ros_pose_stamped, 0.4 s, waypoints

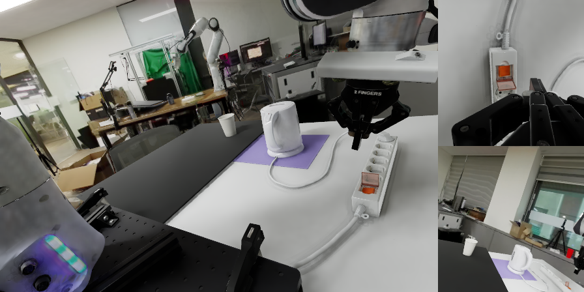R 436 -370 163, 2 21 -98, 14 97 21, 0. Camera -13 -417 381, 70 62 -35, 55 -79 -28
pose: {position: {x: 0.4361, y: -0.3701, z: 0.1627}, orientation: {x: 0.069, y: 0.992, z: 0.105, w: 0.004}}
gripper: {position: 0.0000}

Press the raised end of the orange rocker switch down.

pose: {position: {x: 0.4487, y: -0.3917, z: 0.1121}, orientation: {x: 0.057, y: 0.989, z: 0.140, w: 0.005}}
gripper: {position: 0.0003}
